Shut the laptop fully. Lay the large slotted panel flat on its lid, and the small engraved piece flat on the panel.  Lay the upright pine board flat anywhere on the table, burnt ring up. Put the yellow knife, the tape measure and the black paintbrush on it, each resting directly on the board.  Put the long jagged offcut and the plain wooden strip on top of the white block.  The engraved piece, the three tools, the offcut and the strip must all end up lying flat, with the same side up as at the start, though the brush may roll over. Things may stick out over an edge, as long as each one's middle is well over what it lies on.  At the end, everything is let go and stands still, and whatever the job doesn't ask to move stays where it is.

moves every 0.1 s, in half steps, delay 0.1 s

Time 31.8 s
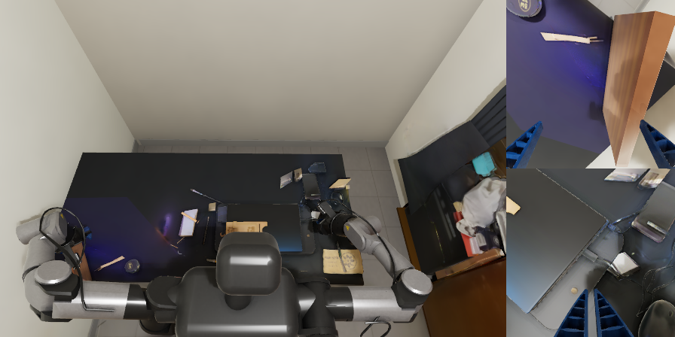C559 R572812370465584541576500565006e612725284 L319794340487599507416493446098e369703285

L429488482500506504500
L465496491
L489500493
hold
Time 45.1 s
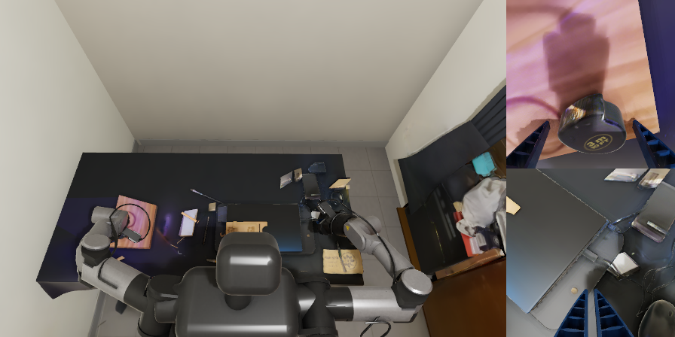C559 R572812370465584541576500565006e612725284 L340842369476597510460500409083e374734312

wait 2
L504472502
L508444503
L540442525504500498495
L575460540506502498495
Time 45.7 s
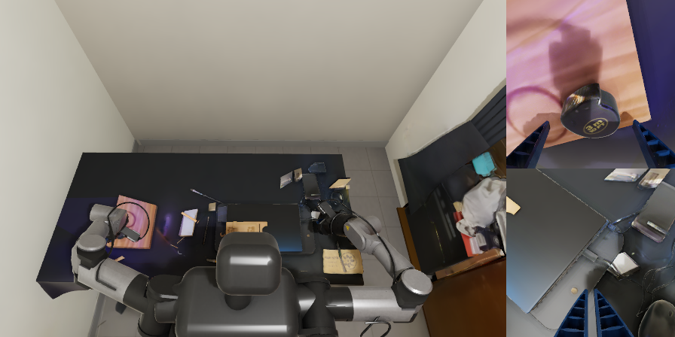C559 R572812370465584541576500565006e612725284 L343834370476597510461500408082e373729311

L608480555506504497488
L618488558506502497491
L627496563506504497487
L625496562506504497491e527526538
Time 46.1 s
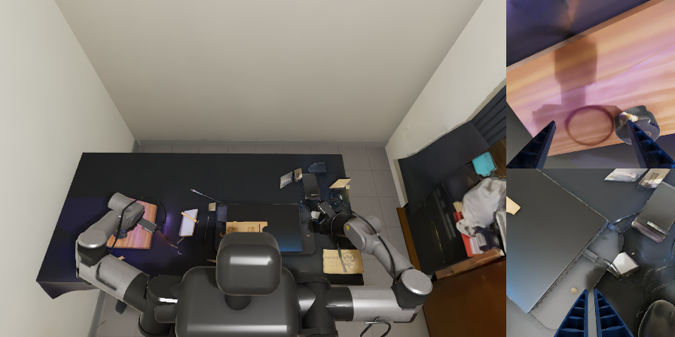C559 R572812370465584541576500565006e612725284 L362832379478596514460505408070e375728315

L625494560508504497487e531530539
L626496558508502495491
L626496558506504495488
L625492564508504497491
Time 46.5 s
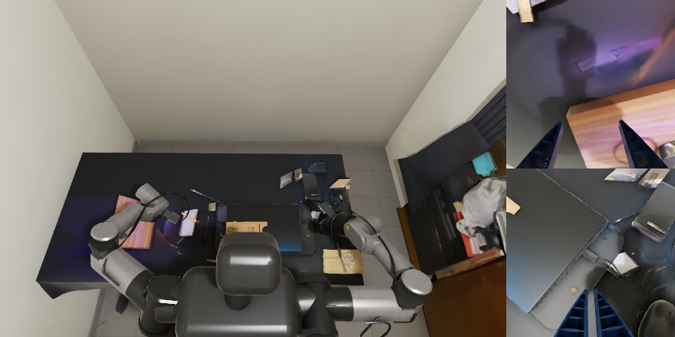C559 R572812370465584541576500565006e612725284 L388832391480596519459510409054e383733324

L623492562508502497487
L625494560506502497491
L623494562506502497487e578536547
L623492562508502497491e585534543
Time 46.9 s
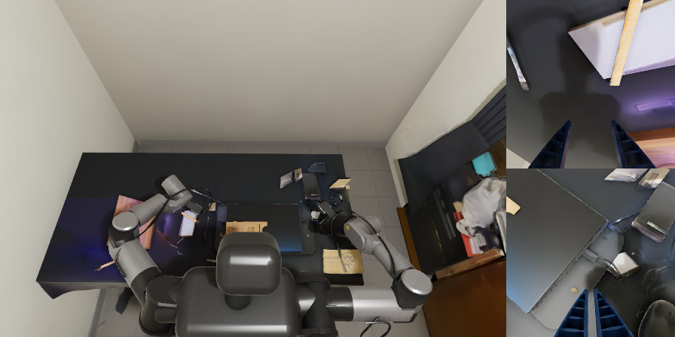C559 R572812370465584541576500565006e612725284 L412831403483595524458515410039e396738334

L624494558508500495488
L620494556506502497492
L595492546506502497491
L571494534504500498495
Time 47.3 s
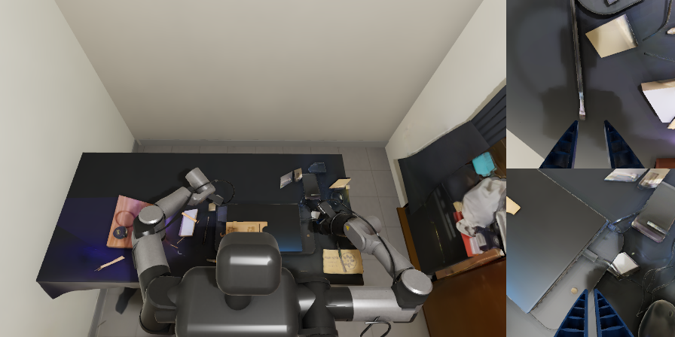C559 R572812370465584541576500565006e612725284 L439830415486595530458521412023e415743342

L533496519
L515496507
L498496502
hold
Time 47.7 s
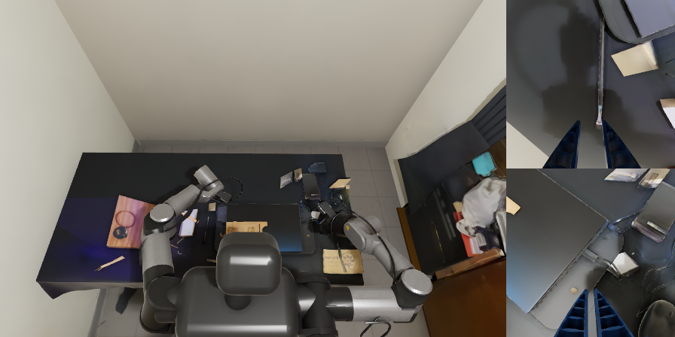C559 R572812370465584541576500565006e612725284 L443830417486594530458522412021e422744344

hold
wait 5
L500538502
L498574504
L498592496
